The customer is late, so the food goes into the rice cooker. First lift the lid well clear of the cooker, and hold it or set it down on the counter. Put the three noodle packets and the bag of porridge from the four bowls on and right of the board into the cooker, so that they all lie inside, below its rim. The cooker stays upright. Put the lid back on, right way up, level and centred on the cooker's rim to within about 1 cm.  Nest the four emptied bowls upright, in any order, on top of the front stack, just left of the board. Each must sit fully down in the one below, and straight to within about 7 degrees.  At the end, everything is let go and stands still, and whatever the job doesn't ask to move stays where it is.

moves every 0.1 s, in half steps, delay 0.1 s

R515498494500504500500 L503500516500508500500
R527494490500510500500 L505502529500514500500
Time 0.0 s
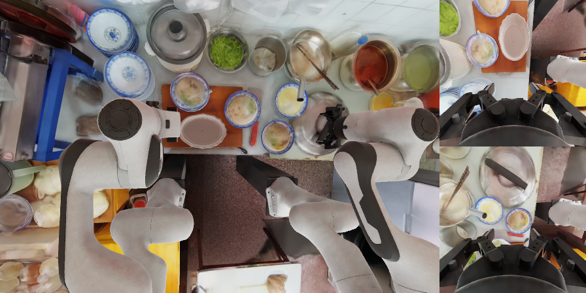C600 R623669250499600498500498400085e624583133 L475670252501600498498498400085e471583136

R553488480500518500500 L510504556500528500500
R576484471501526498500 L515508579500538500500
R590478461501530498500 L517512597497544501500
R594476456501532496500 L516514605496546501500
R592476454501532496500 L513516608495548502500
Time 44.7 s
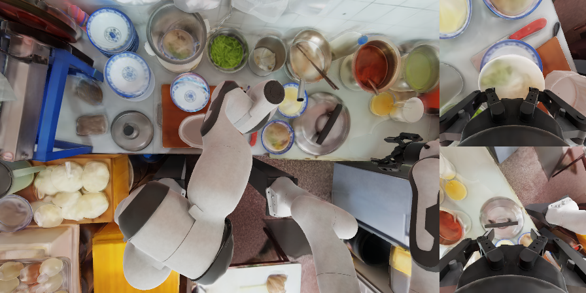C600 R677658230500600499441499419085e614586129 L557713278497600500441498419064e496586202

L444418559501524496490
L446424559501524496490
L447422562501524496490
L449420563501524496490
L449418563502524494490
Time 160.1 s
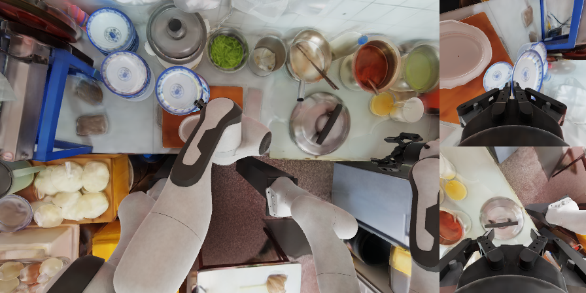C600 R677658230500600499441499419085e614586129 L505688274447576538437435542005e471576175

L385484509496492505495
L387486514497494503495
L392490520497496503495
L399496522497498501495
L404500526
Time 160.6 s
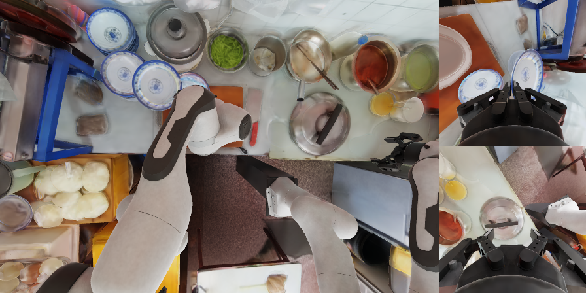C600 R677658230500600499441499419085e614586129 L487687281443575533434434536005e468576175

L407504529497500501495
L409506532497500501495
L412508533497498501495
L436506525
L444504527
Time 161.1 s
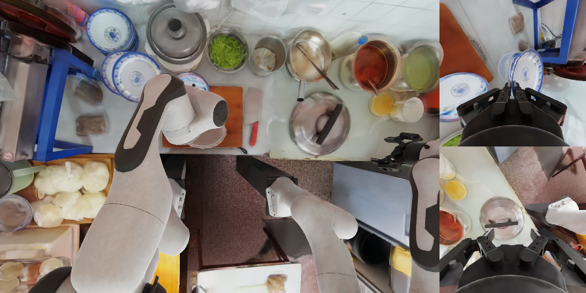C600 R677658230500600499441499419085e614586129 L471688287442576531432435533005e467576177

L453502526497502503495
L453500526496502505495
L459500522494502504495
L462500519495504502495
L467498516
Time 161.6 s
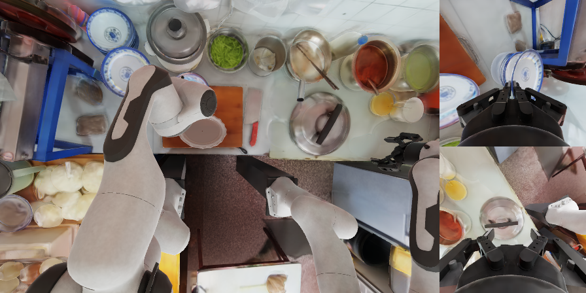C600 R677658230500600499441499419085e614586129 L464690292441576529431434532005e468576180

L470498513497504503495
L473496512
L475496510
L476496509
L474496508497504501495
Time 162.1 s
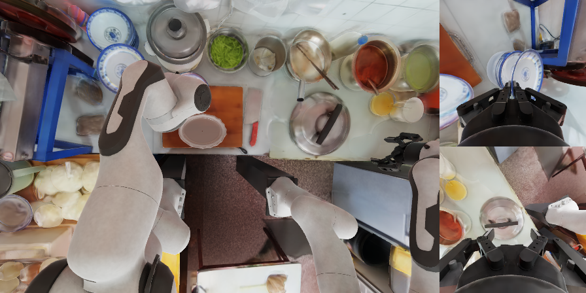C600 R677658230500600499441499419085e614586129 L460690294441575529431434531005e469576182

L479496505
L484496503
L489494501497504503495
L492494499497506503495
L492494497497506503495
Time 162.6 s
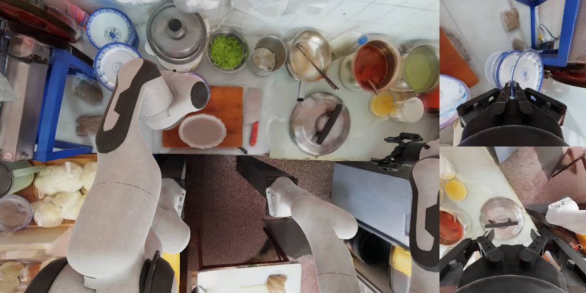C600 R677658230500600499441499419085e614586129 L459690295441575528431434531005e469577183

L492494497497506503495
L492494497
L493494495
L496494494
L499494496
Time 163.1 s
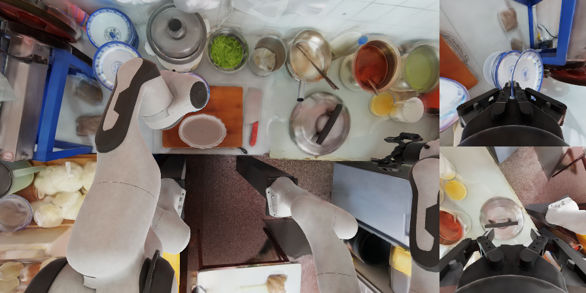C600 R677658230500600499441499419085e614586129 L457690295440575529433434533005e469577183

L501496496
L502496494
L502496494
L502498494
L502500494
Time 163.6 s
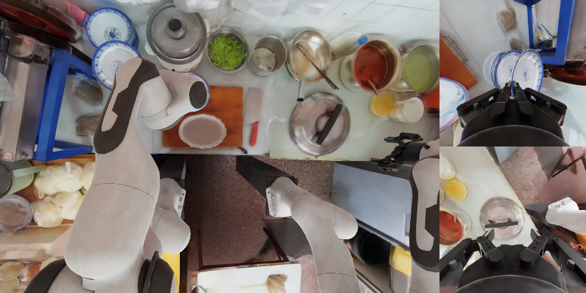C600 R677658230500600499441499419085e614586129 L458689296441575529433434533005e469577183

L500502494
L500504494
L499502496
hold
hold
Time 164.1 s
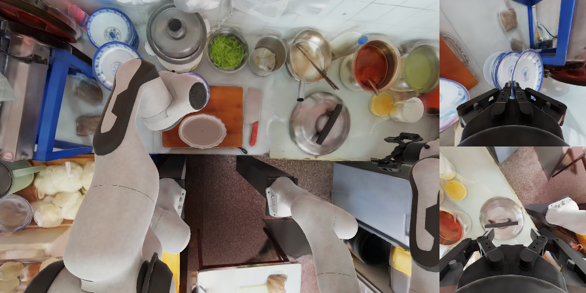C600 R677658230500600499441499419085e614586129 L458690295441575529433434534005e469576182

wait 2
L499514504
L498528506
L497548509
L497568514
L497570516
L497566516
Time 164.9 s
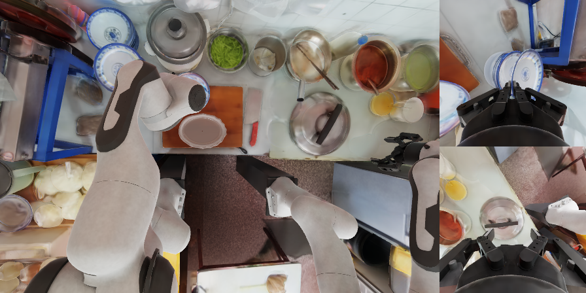C600 R677658230500600499441499419085e614586129 L457695295441575529433434535005e470577185

L499552515
L499540516
L499528516
L496524518
L496518518
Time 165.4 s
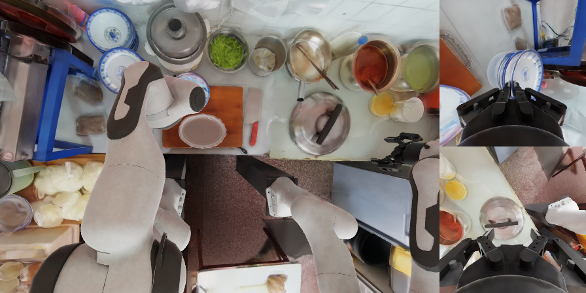C600 R677658230500600499441499419085e614586129 L458701294441575529434434535005e473578189

L496516518
L493510519503496499514
L491508520503496499513
L491508520503496499511
L492510516
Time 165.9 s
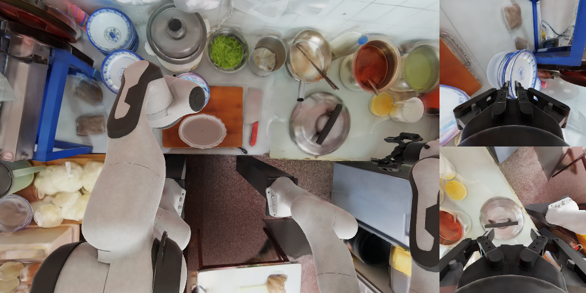C600 R677658230500600499441499419085e614586129 L457700295441575529433434535018e473578189

L503500510
L514488503
L536470493
L556456484
L580464477499492497500
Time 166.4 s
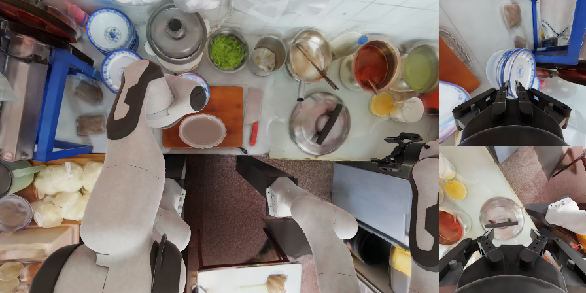C600 R677658230500600499441499419085e614586129 L460697296441574530434433534017e473577188

L591482475497490497500
L598506475496488499500
L596522478496484501500
L597532483496482501505
L598538487497482501505
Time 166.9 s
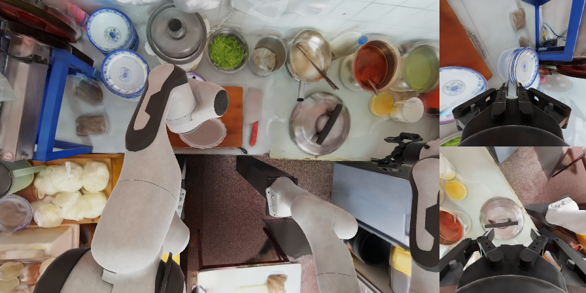C600 R677658230500600499441499419085e614586129 L477693291441575529431434532019e474577185

L598542492497482501505
L597544494497480503500
L599544494497480503500
L599542494497480503500
L602544493497480503500
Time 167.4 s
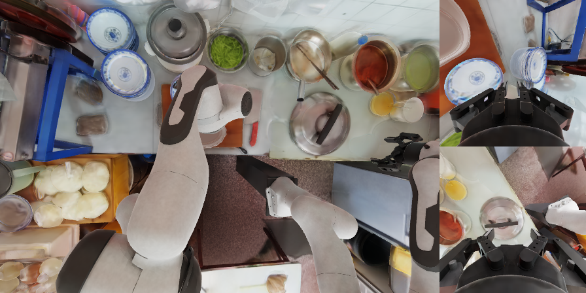C600 R677658230500600499441499419085e614586129 L494696289440576525429435527024e482579190

L602544493497480503500
L602546493497480503505
L602548493497480503505
L600554492497480503505
L598558492497480503500
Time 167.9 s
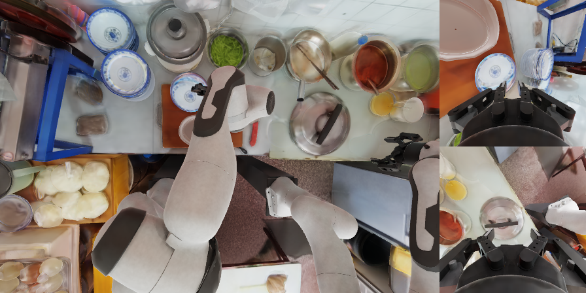C600 R677658230500600499441499419085e614586129 L512700287438576521427435523029e492582195

L573550496497482503500
L563554496497484503500
L554556496497484503500
L553556495497484503500
L547550493497486503500
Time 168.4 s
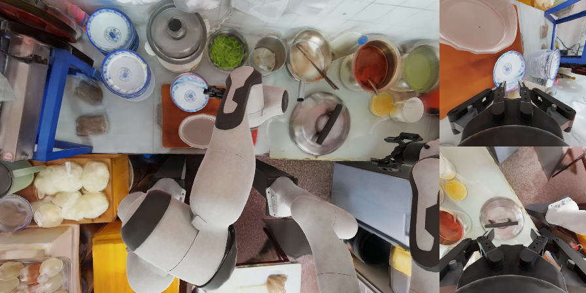C600 R677658230500600499441499419085e614586129 L522705286438576518426435519030e500586200

L541550493499486504500
L534548493499488504500
L528546493497488503500
L526544492497488503500
L524542491497488503500
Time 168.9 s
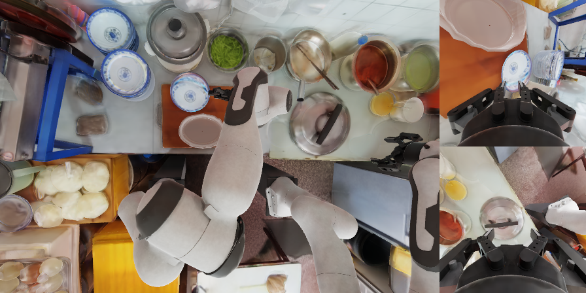C600 R677658230500600499441499419085e614586129 L526710286437576516426435518030e504589203

L524542491497488503500
L524542491497488503500
L522538491497490503500
L518534491499490504500
L516530491499490504500e521522520
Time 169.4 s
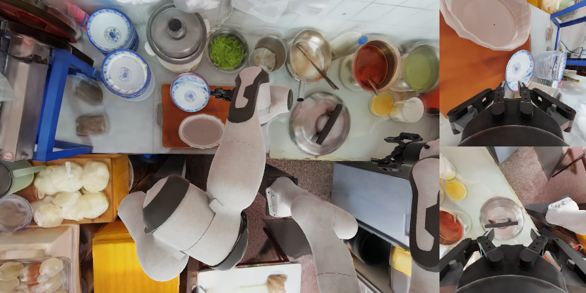C600 R677658230500600499441499419085e614586129 L528712286437576515426435517030e506591204

L513528492497492501500e517520519
L511526493497492501500
L508526496497492501500
L506524496497492501500
L505520498497494501500
